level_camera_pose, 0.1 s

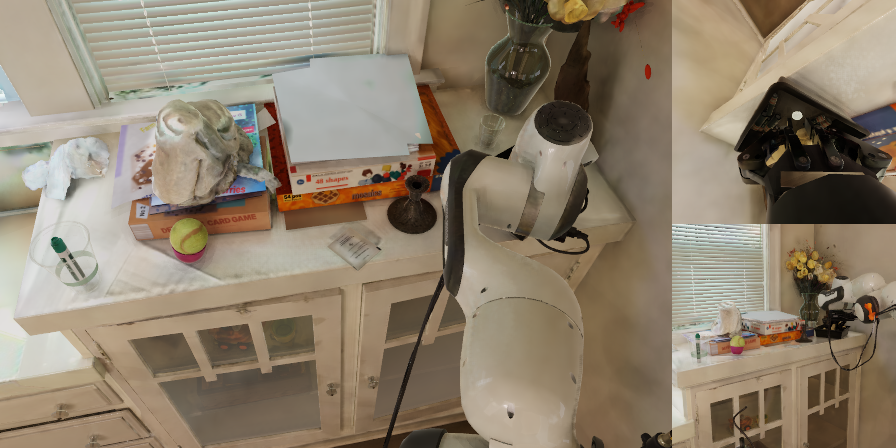R 344 729 648, 17 89 42, -92 -1 39, 29. Camera 757, 0 78 63, 100 0 0
R586682412517589542408499539029

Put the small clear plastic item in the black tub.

R584672409516589542407499537029
